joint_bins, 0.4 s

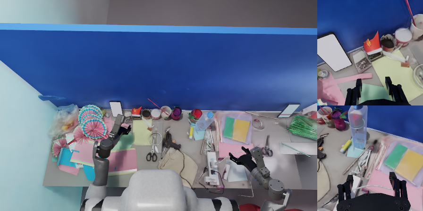R joints -54 24 56 -118 22 23 59, 257 -424 230, 74 33 -59, 40 -91 0, 72. L joints 12 16 1 -122 -1 61 -21, 425 194 152, 68 -24 -70, -35 -94 -1, 49. Camera 78 5 1322, 38 -1 -93, 0 -100 1

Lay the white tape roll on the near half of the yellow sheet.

128 128 128 128 128 128 128 255 131 102 170 140 148 136 156 104
